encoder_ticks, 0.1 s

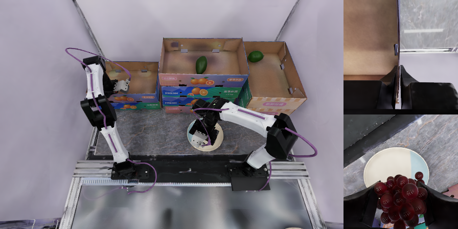R joints 48 90 67 -68 -20 -101, 163 -80 118, -26 25 -93, 51 85 8, 73. L joints 15 123 124 -92 3 108, 395 436 173, 0 -7 -100, -100 5 0, 3. Camera -180 47 955, 49 3 -87, -1 -100 -5
2590,3066,2815,1278,1815,894,73,2221,3442,3457,1004,2086,3273,3

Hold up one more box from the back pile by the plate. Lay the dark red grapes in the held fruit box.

2579,3048,2885,1193,1814,879,32,2220,3436,3464,1021,2087,3273,0
